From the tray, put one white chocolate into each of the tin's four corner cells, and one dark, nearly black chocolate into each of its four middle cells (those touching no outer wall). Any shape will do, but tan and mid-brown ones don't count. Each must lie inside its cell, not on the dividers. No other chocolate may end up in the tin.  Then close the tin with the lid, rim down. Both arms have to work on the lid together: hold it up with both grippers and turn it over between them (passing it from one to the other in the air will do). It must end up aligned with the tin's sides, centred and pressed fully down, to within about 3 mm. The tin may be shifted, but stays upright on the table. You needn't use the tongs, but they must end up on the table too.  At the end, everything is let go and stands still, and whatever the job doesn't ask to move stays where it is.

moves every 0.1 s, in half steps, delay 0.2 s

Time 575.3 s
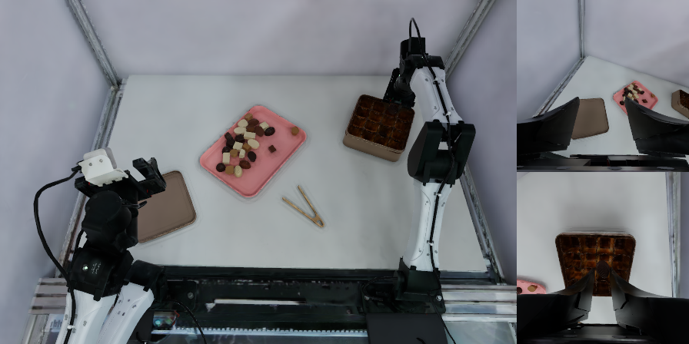C559 R601711431519588544592500461026 L427662353481507598596479520090

R499494502
R498492503
R499490504
R500488503
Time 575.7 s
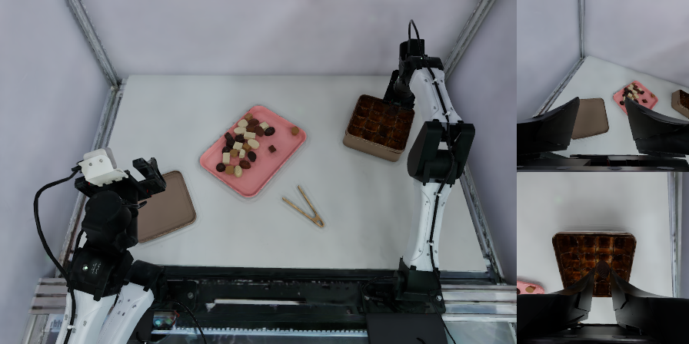C559 R601712431519588543592500460026 L427662353481507598596479520090

R499488502
R499488502
R497490500
R500490500
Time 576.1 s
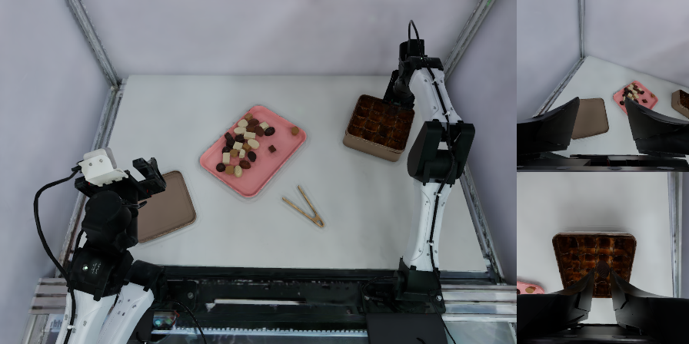C559 R601712431519588544592500460026 L427662353481507598596479520090

R500490500
R500490500
R497490500
R497490500
R498492499
R500496500
hold
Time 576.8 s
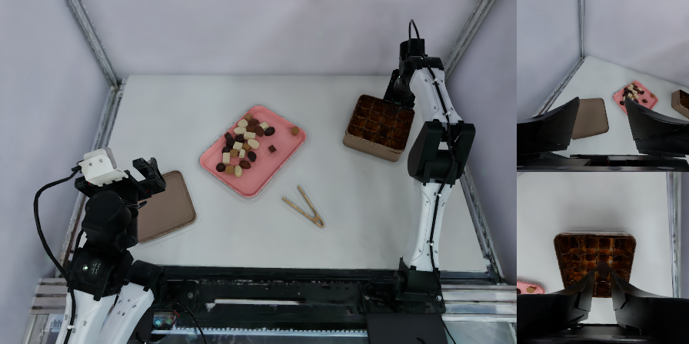C559 R601711431519588544592500460026 L427662353481507598596479520090

hold
R498504499
hold
R502510494498500499490
R504518488497502498490
R504530488
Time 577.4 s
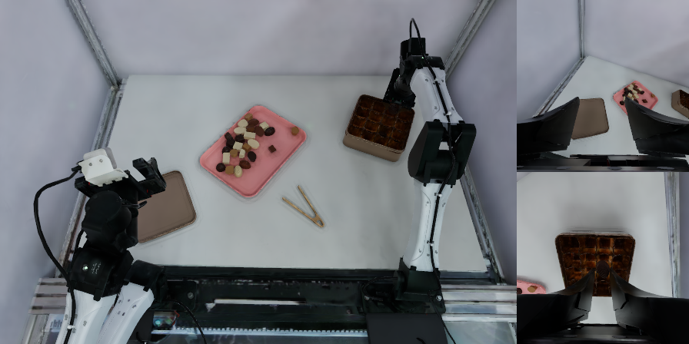C559 R601711431519587545592500460025 L427662353481507598596479520090

R505532496
R506530505
R506530509505502496490
R506524509507502498490
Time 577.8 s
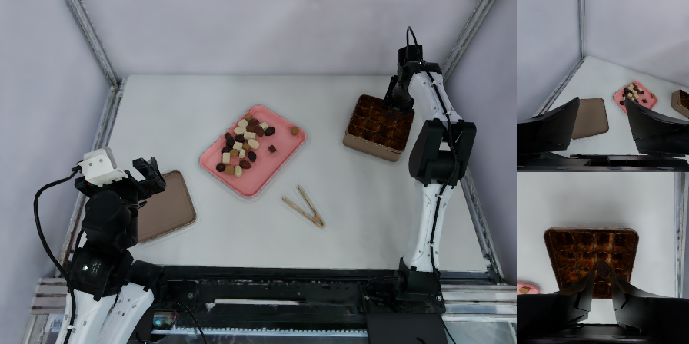C559 R601716428519589541592499460025 L427662353481507598596479520090

R506518509507500498490
R507504510508502496490
R504494511508500496490
R503490510505500496514
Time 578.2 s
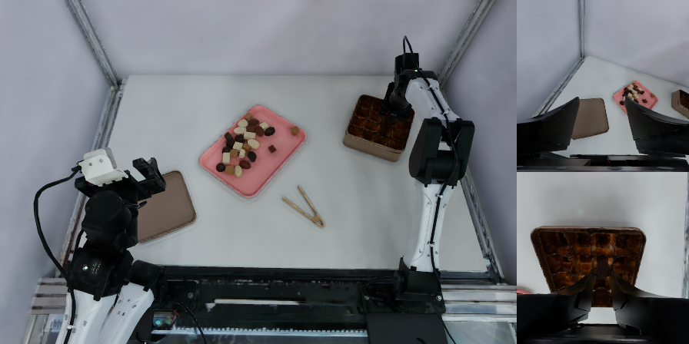C559 R601722428519589542592499460025 L427662353481507598596479520090

R505492506502502497506
R505494504502502497505
R506494505
R506494505
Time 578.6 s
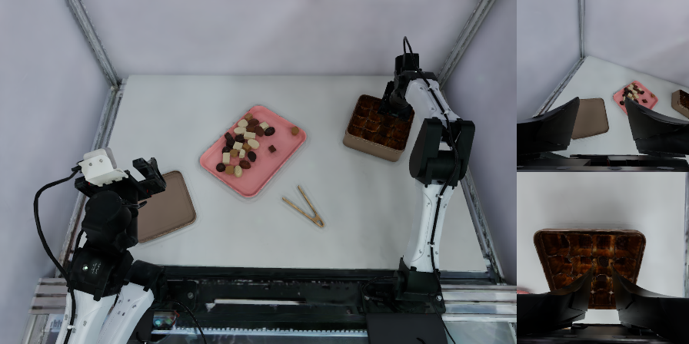C559 R601722429519588543592500460033 L427662353481507598596479520090

R506494502
R503494502
R502472504507500498500
R501448506511500498500
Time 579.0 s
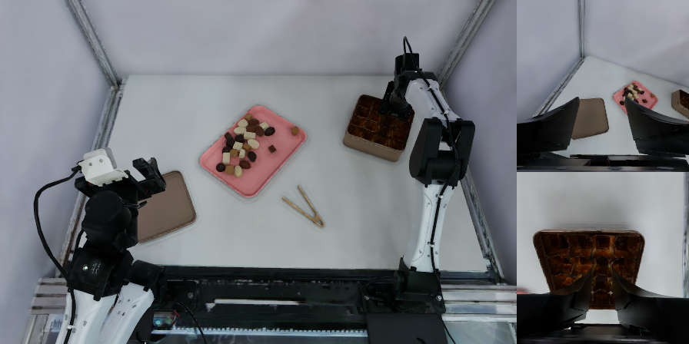C559 R602722429520588543592499460032 L427662353481507598596479520090

R502418507517500498500
R501400508521500498500
R457420500517484498500
R410446492511470496500
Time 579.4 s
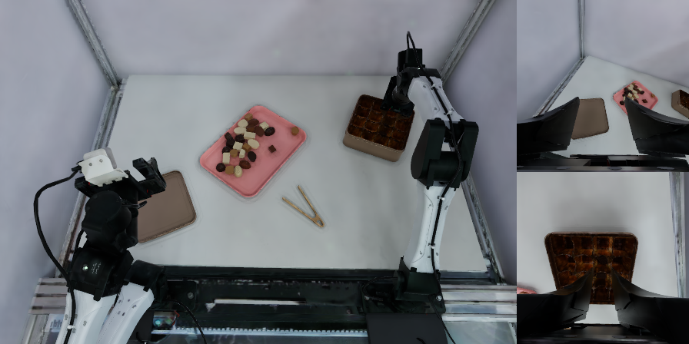C559 R602714430521585548591500460032 L427662353481507598596479520090

R361480485504452495500
R326508478497440498500
R318522478496436499500
R324524477496436502500
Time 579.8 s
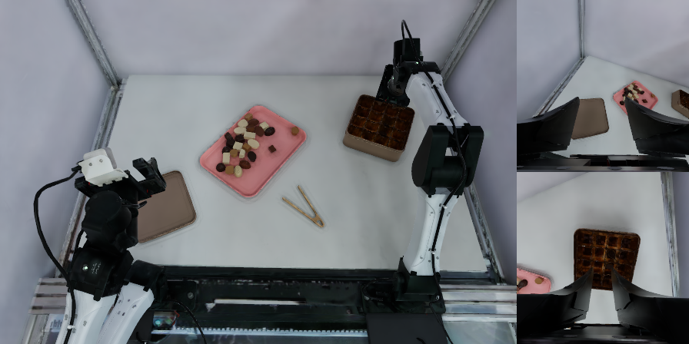C559 R590702429517580557596501471032 L427662353481507598596479520090

R330518476498436503500
R328510478499434504500
R324508477499434504500
R322510473499432504500
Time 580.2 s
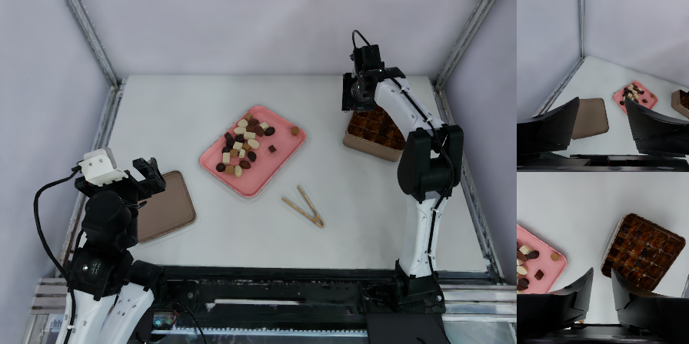C559 R564704426500581559600499501032 L427662353481507598596479520090

R323508476499432504500
R320512479499432504500
R320526479496432502500
R322550470488432499500
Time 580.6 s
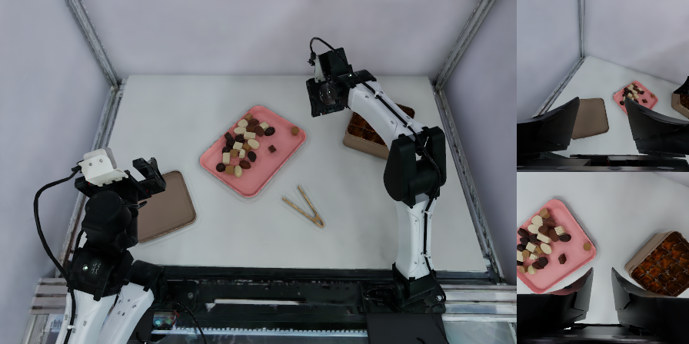C559 R538700422482578559595499531032 L427662353481507598596479520090

R335582463482436494500
R350600459480438493500
R386626459477448490508
R417644464476458489508
